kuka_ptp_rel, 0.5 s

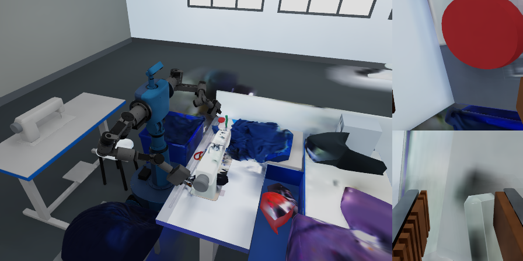R joints -28 6 -116 32 24 -38, 448 -398 36, 74 19 -65, 62 17 76, 24. L joints 10 65 -99 -53 120 -47, 398 392 106, 23 63 -74, -25 -70 -67, 46. Camera 870 -1473 1241, -28 78 -56, 94 34 0

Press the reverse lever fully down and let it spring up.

R: PTP_REL {A1 -0.53, A2 -0.38, A3 0.09, A4 -0.54, A5 -0.65, A6 0.29}
R: GRIP(22.3)
L: GRIP(47.1)
